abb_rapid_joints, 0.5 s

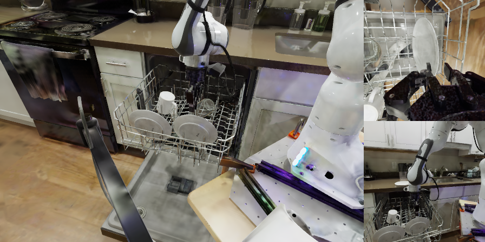R joints 9 24 2 -138 22 153 -46, 440 105 -112, -16 16 -97, -60 77 22, 29. Camera -160 548 387, 67 -43 -61, -54 -84 0
MoveAbsJ [8.7,23.6,2.2,-137.7,22.0,152.8,-46.4], vmax, fine, tool0;
g_MoveTo 28.5;

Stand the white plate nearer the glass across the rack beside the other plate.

MoveAbsJ [7.6,20.3,3.2,-141.5,24.2,154.4,-49.3], vmax, fine, tool0;
g_MoveTo 29.3;
